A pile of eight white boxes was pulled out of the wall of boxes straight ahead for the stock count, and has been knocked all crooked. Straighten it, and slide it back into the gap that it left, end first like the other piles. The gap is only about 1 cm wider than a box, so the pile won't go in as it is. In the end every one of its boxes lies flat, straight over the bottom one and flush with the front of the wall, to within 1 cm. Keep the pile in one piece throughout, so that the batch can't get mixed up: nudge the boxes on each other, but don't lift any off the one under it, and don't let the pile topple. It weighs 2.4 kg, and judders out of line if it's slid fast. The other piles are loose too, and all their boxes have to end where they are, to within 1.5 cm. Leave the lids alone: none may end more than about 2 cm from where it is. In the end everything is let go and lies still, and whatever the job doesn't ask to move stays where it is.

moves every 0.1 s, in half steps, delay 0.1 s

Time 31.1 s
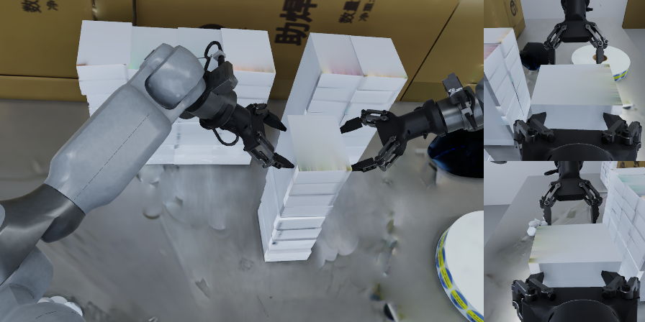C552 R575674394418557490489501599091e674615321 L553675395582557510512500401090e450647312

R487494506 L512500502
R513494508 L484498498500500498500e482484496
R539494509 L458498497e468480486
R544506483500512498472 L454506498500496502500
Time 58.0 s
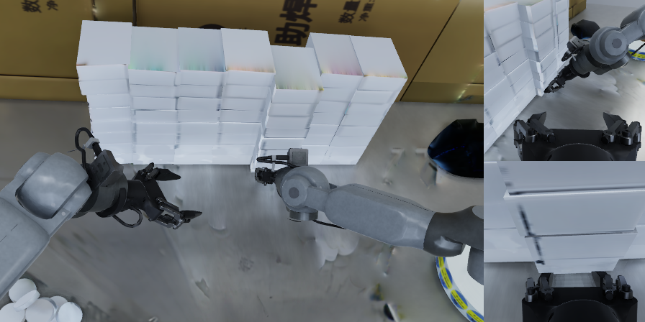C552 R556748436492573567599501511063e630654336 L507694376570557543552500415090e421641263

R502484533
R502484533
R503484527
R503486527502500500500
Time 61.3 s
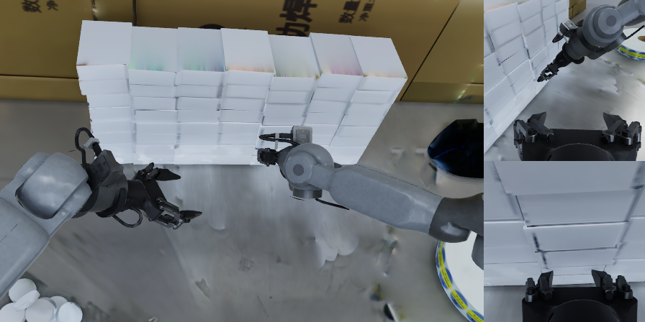C552 R556736440492573568599500511063e632649339 L507694376570557543552500415090e421641263

R502428484
R500436516
R499472526e498498502
R503498523e492506499
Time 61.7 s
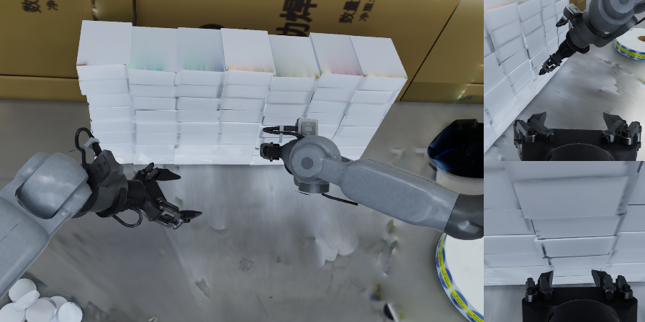C552 R556726438492573567599500511063e636646339 L507694376570557543552500415090e421641263

R499496522502500500500
R500496518
R502496516
R502494516
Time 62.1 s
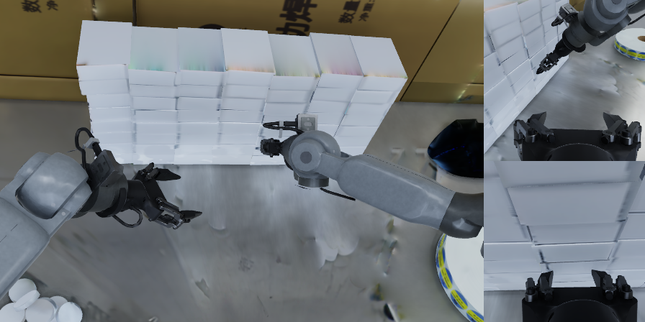C552 R556727441492574567599500511063e634647339 L507694376570557543552500415090e421641263

R502494516
R502494514
R503494510
R504494480
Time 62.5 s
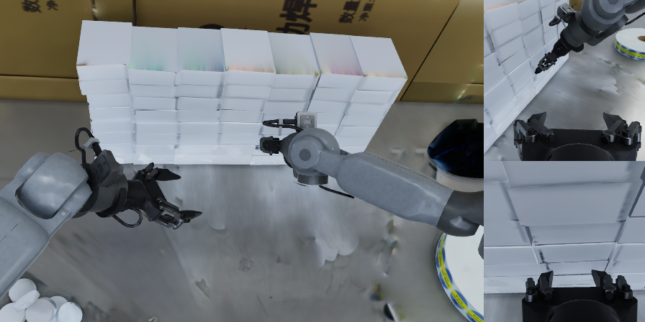C552 R555727442492574567599500511063e634647339 L507694376570557543552500415090e421641263

R506494450500500500500
R507490430498498500526
R511478431498498500526
R509474445500500500518
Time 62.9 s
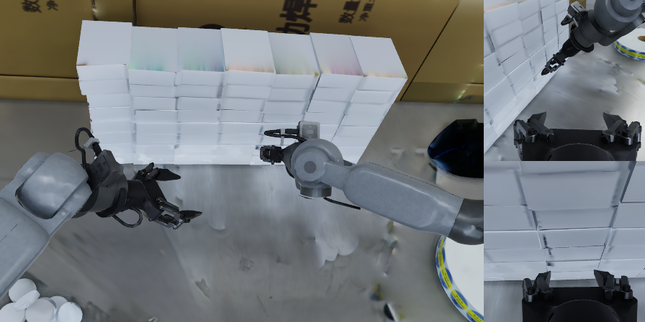C552 R556724433492574567599500512077e639647337 L507694376570557543552500415090e421641263

R509460443500500502505
R511448431
R509442443
R508448457
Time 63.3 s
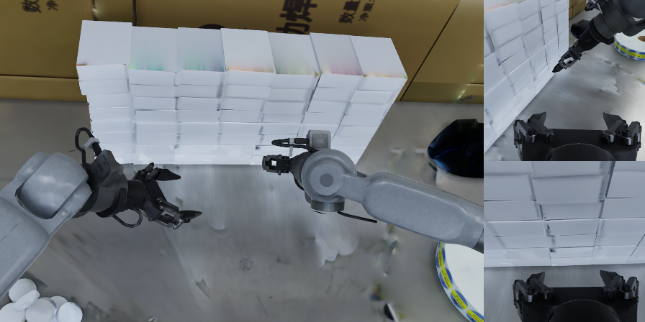C552 R558716420492574567599500512088e647645334 L507694376570557543552500415090e421641263

R504468480
R502488496
R504498501
hold
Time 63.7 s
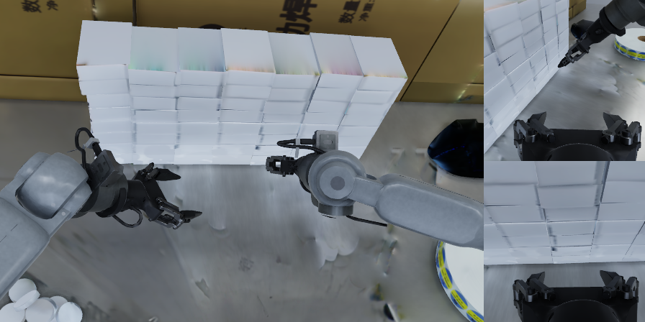C552 R558710417491574567599501512088e650644333 L507694376570557543552500415090e421641263

hold
hold
hold
hold
hold
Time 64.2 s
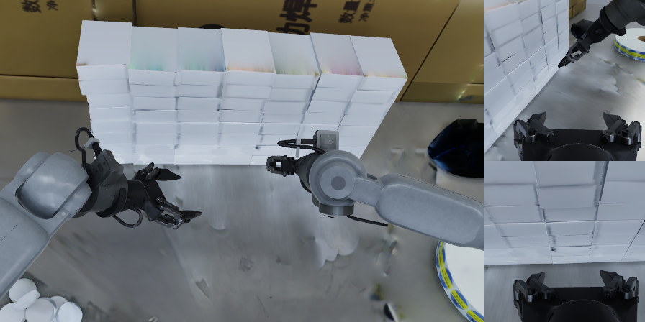C552 R558710417492574567599501512088e650644333 L507694376570557543552500415090e421641263

hold
hold
hold
hold
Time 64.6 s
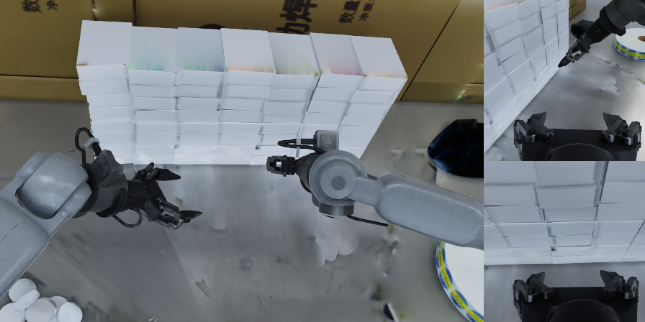C552 R558710417492574567599501512088e650644333 L507694376570557543552500415090e421641263

hold
hold
hold
hold
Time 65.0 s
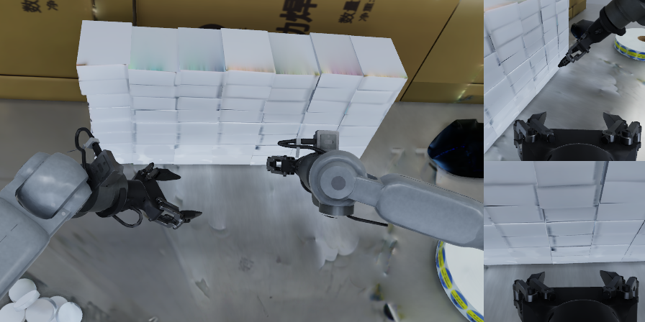C552 R558710417492574567599501512088e650644333 L507694376570557543552500415090e421641263

done
